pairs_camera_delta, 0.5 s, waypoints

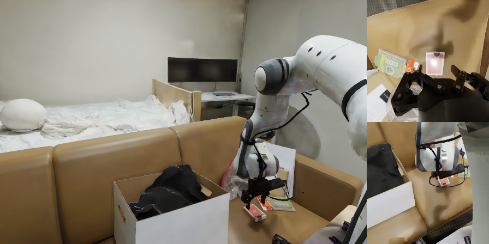R 360 422 929, 7 97 22, -94 14 -32, 88. Camera 742, 2 -96 -28

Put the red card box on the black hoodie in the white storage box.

position x=+3 y=+35 z=+15 rotation rx=-1.3 ry=-0.7 rz=+1.6
